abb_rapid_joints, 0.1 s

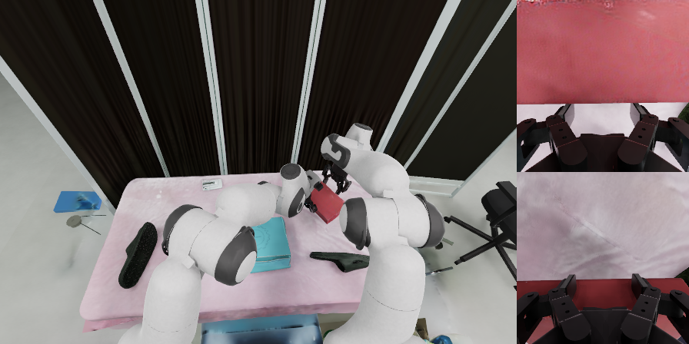R joints -4 31 -6 -91 14 112 -4, 644 -323 179, -14 20 -97, -84 -54 1, 68. L joints -27 29 -11 -107 -8 158 -17, 570 -200 167, 22 -33 -92, -84 -54 0, 68. Camera -57 38 1090, 66 -2 -75, -3 -100 0
T_ROB_R: MoveAbsJ [-4.3,31.5,-6.4,-90.8,14.1,111.7,-4.0], vmax, fine, tool0;
T_ROB_R: g_MoveTo 67.8;
T_ROB_L: MoveAbsJ [-26.9,29.3,-11.3,-107.3,-7.7,157.9,-16.7], vmax, fine, tool0;
T_ROB_L: g_MoveTo 68.1;

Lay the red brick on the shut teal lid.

T_ROB_R: MoveAbsJ [-0.7,22.9,-5.3,-104.5,16.3,117.4,1.8], vmax, fine, tool0;
T_ROB_L: MoveAbsJ [-18.8,22.6,-17.6,-116.8,-14.0,160.0,-5.3], vmax, fine, tool0;
